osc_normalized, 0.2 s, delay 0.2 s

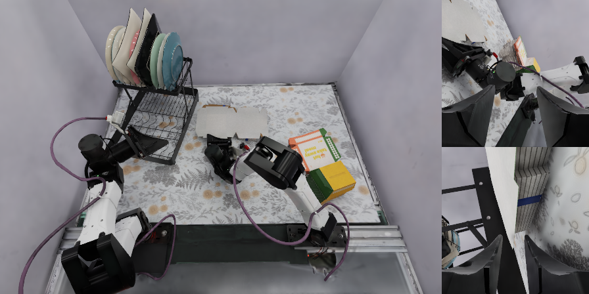R 394 82 34, 95 9 -29, -29 0 -96, 25. L 240 215 249, 63 -78 -2, -41 -36 84, 52. Camera -140 6 849, 52 3 -86, 2 -100 -2

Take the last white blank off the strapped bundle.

[0.016, 0.000, 0.001, 0.000, 0.000, 0.000, 0.56, 0.000, 0.000, 0.000, 0.000, 0.000, 0.000, -0.12]
